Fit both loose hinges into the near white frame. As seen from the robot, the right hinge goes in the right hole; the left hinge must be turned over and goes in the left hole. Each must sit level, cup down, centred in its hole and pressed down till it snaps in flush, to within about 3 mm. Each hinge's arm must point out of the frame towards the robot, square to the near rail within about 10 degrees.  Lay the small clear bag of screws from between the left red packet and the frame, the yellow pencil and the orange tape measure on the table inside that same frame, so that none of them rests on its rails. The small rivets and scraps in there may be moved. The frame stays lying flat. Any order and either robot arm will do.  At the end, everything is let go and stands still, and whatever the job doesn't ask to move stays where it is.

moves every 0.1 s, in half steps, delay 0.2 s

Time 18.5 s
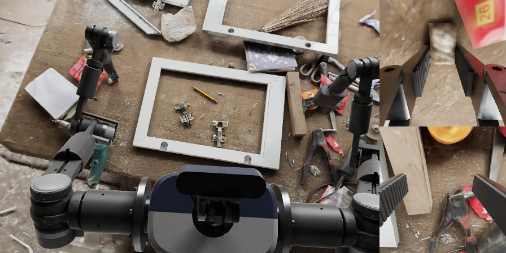C572 R626808364499600497600501493075e647775310 L419825411500600500441500581029e408770336

L500476500500500500507
L500450500
L501424506
L501410506
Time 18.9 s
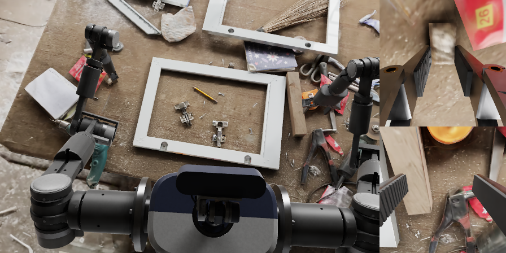C572 R626808364499600497600501493075e647775310 L418823410500600499441500580028e408769337

L501444506e515480516
L501484506e513498502
L506500499
hold
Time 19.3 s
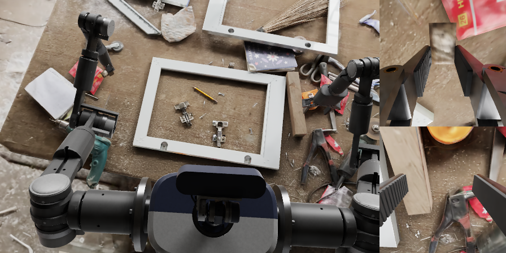C572 R626808364499600497600501493075e647775310 L418809411500600501440499580028e409763341

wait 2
L516502502500508500500e504500501
L558504506502530501500e515496504
L610508507503558500500e528494509
L652512501503578500500e540488513
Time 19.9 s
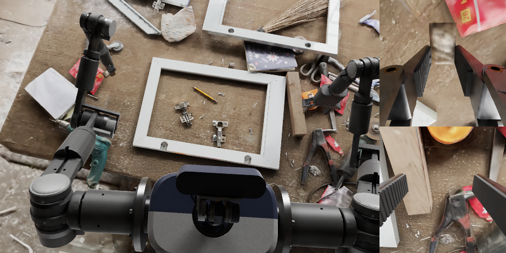C572 R626808364499600497600501493075e647775310 L421809411500600501446499584028e411763341

L676516485502590501500e549484514
L682520467500596503500e555482514
L670522453499590502500e556482512
L647520447499578502500e550482510
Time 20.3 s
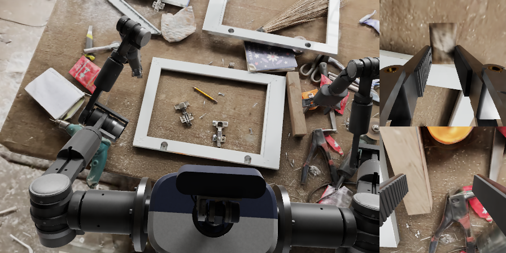C572 R626808364499600497600501493075e647775310 L454813409501600501505499600028e419761343

L609518452499560502500e540486507
L562512467499536502500e525492504
L524504488499512502500e512496501
L504500498
